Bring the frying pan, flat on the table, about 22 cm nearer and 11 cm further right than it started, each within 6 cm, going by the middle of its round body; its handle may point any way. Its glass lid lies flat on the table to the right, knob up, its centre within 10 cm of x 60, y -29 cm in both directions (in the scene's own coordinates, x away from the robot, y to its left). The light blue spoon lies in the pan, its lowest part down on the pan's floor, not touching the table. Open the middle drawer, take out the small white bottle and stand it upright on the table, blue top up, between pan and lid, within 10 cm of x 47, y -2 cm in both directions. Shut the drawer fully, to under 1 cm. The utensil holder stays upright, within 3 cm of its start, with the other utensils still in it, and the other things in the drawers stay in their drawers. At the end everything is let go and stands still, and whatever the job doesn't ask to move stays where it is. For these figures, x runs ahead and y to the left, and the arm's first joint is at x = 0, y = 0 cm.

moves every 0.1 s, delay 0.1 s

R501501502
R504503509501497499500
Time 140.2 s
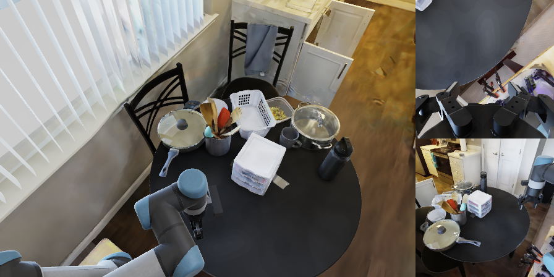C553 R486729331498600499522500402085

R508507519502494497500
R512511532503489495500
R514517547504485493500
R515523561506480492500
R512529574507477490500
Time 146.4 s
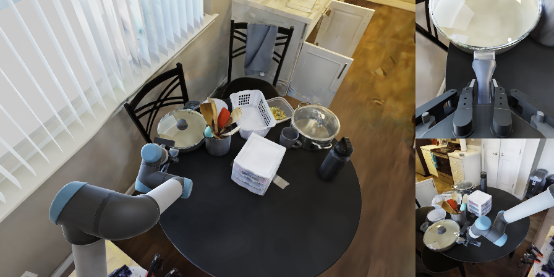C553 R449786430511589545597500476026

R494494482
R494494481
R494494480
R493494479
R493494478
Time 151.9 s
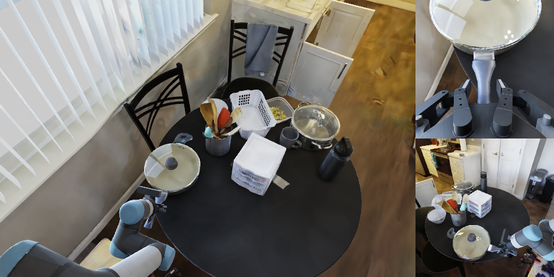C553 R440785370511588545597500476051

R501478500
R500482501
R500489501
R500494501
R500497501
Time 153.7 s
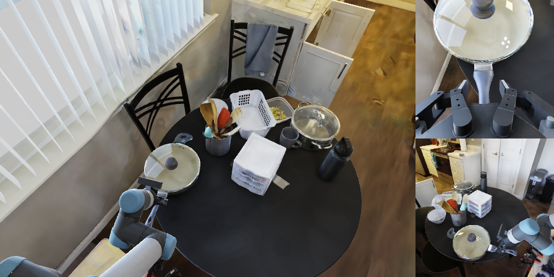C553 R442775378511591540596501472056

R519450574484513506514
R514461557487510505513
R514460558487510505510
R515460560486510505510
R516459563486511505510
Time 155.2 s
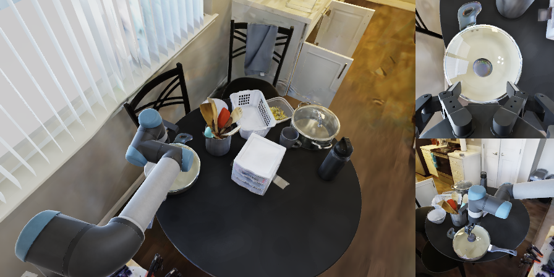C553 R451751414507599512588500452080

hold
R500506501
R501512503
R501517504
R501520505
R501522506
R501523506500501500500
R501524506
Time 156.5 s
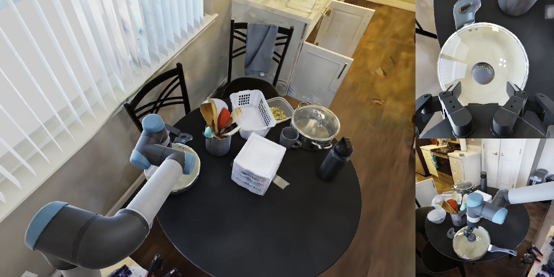C553 R452762417507599512587500451080

R501521504
R501522504
R501523504
R501523503
R501524503
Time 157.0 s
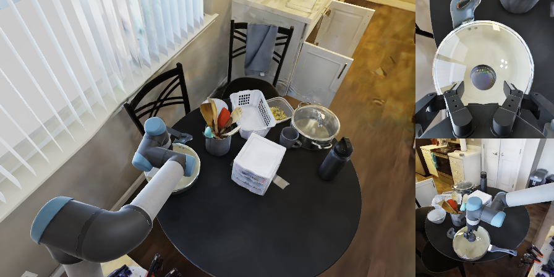C553 R453768418507599512587500451069

R501525502
R501520502
R500515501500500500460
R500510500500500500460
R500506500500500500460
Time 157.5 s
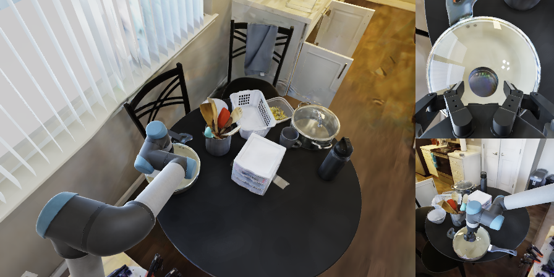C553 R453774419507599512587500451069

R500504500
R500503500500500501460
R499500499499500501460
R499486498499500501460
R500471498499500500460
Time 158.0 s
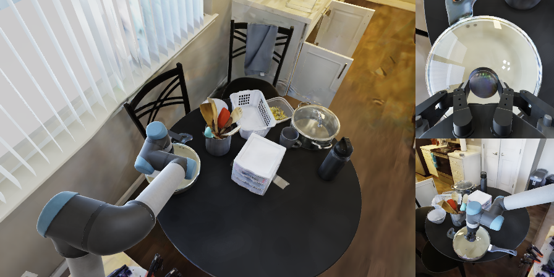C553 R453775419507599512587500451048

R508456487500502500490
R516443478501504500490
R527438462501507500490
R536437450501509500490
R530451457501507500490
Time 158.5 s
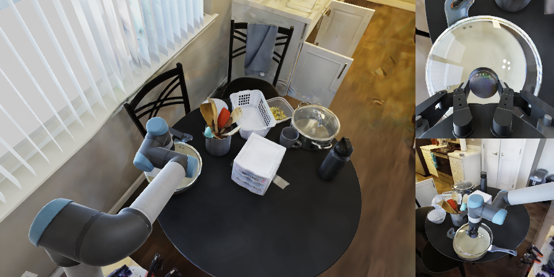C553 R456764414507599511586500449048

R534453451501508500490
R536453447501508500490
R541450440501509500490
R533459452501508500490
R535458448501508500490
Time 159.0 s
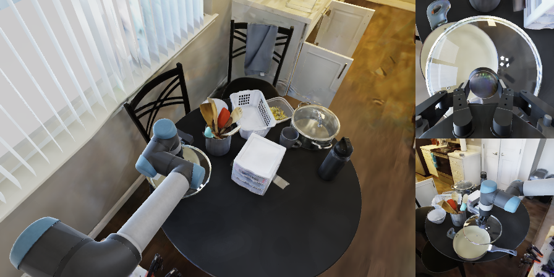C553 R467750399508599510581500442048

R536456446501509499490
R540452440501509499490
R532460451501508499490
R534458448501508500490
R536456445501509500490
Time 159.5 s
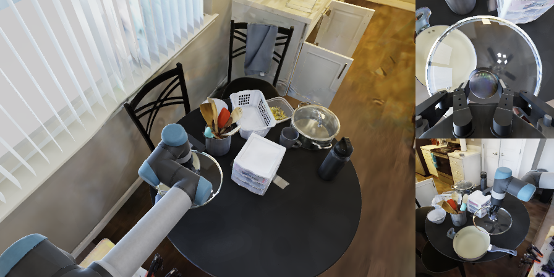C553 R479737382509599510575500434048

R540452440501509500490
R532460451501508500490
R534457449501508499490
R536455446501509499490
R540451441501509499490
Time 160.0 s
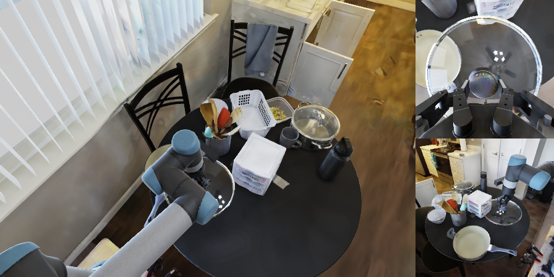C553 R489727368509599509570500428048

R532459452501507499490
R530461454501507499490
R528463457501507499490
R521471468501505499490
R514478477501504500490
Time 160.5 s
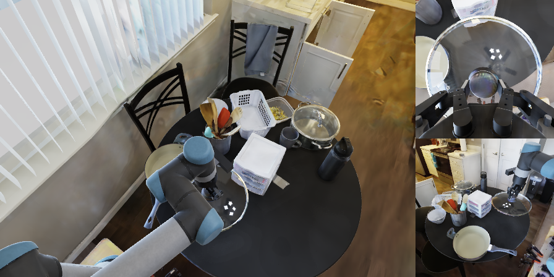C553 R499716353510599508564500423048

R508485487
R504490493
R501492497
R500493498
R500494499
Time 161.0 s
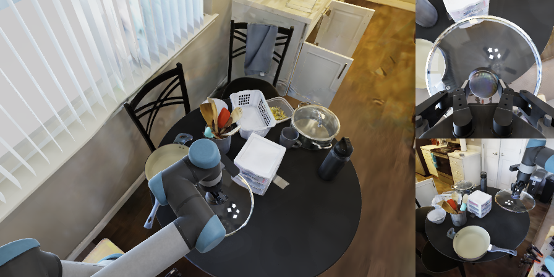C553 R502712349510599508562500421048

R500496500
R500498500
hold
hold
hold
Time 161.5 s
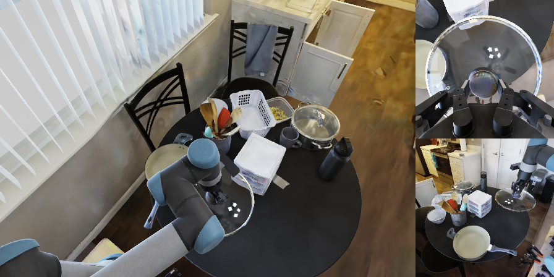C553 R502711349511599509561501421048

hold
R507505502
R528516506499502500490
R559534511499505500490
R594557513499509500490
R626582510500513500490
R607571506500511500490
R621590497500513500490
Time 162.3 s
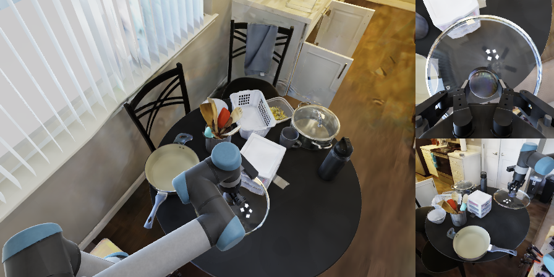C553 R525724352511599508555500417048

R589569494500509500490
R603589485500511500490
R578570486500509500490
R591591477500511500490
R569571480500508500490
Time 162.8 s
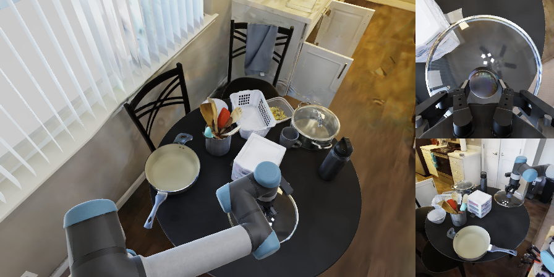C553 R551745350512599507547500412048

R578589471500510500490
R577597464500510500490
R561580469500508500490
R555578468500508500490
R541562473500506500490
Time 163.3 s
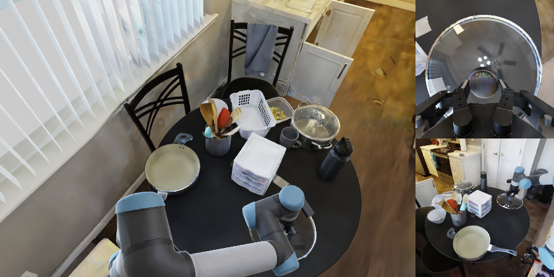C553 R575772341513599505537500407048

R528544481500505501490
R517529488500503501490
R509517493
R504510497
R502506498
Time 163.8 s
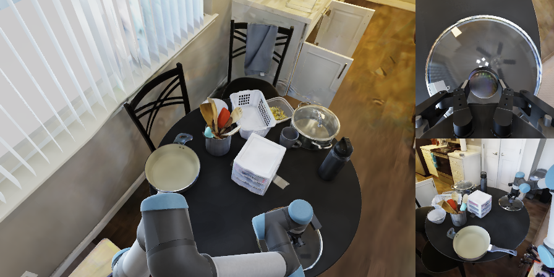C553 R582782337513599505534500406048

R501504499
R501503499
hold
hold
hold
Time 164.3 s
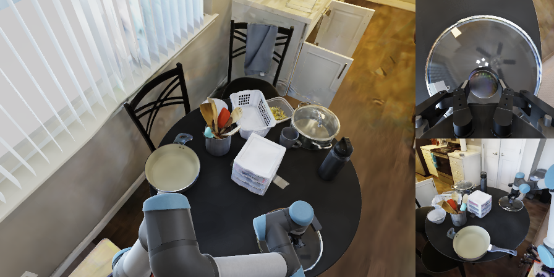C553 R582783336513599505534500406048

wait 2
R502503504
R504507508500500499490
R506510510
R506514512
R506517512
R505514510
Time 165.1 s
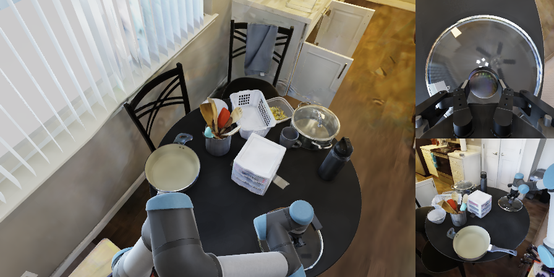C553 R583786338513599505533500406048

R503514507
R502513505
R501510504
R500507503
R499505502500500499525
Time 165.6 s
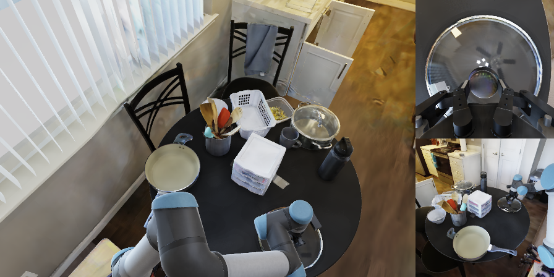C553 R585790340513599505533500406048

R499502502500500499525
R499501501500500499525
R498501501500500500525
R498485501500500500523
R497469501500500501508
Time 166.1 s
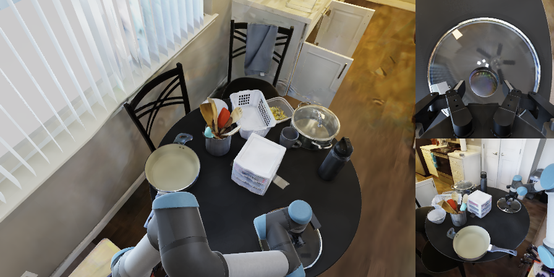C553 R585790340515599505533500406069

R487457509507499504486
R478448517513498507486
R468449525519497510470
R462451530524496512470
R459454533526496513465
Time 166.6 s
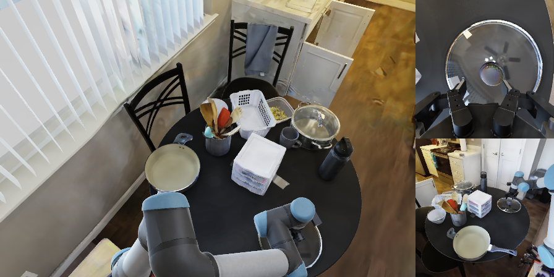C553 R580780344509599514534510407061

R456456534527496514469
R466467526521497511481
R476476517515498508485
R487485509509499505500
R493491503504499502500
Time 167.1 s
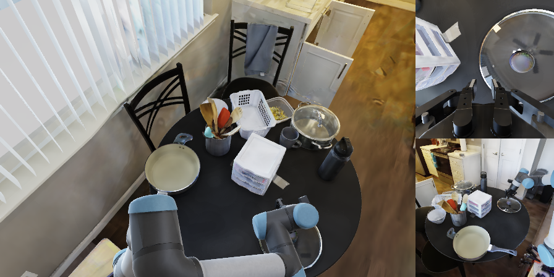C553 R570769353497593536535535413028

R497494500
R498496499
R499497498
R500498498
hold
